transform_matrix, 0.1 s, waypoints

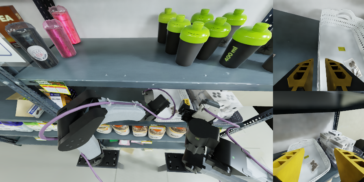R 187 -232 257, 93 -37 -4, -37 -93 -6, 69. L 296 -50 90, 76 -7 -65, 9 -97 21, 24. Camera -56 12 625, 65 5 -76, 5 -100 -2
right matrix: 0.013 -0.372 0.928 0.187 -0.068 -0.926 -0.371 -0.232 0.998 -0.059 -0.038 0.257; gripper: 0.069
left matrix: 0.648 0.092 0.756 0.296 0.221 -0.973 -0.071 -0.050 0.729 0.213 -0.650 0.090; gripper: 0.024

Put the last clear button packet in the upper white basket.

right matrix: 0.013 -0.370 0.929 0.187 -0.070 -0.927 -0.368 -0.232 0.997 -0.060 -0.038 0.257; gripper: 0.070
left matrix: 0.503 0.106 0.858 0.279 0.224 -0.975 -0.011 -0.029 0.835 0.197 -0.514 0.121; gripper: 0.066
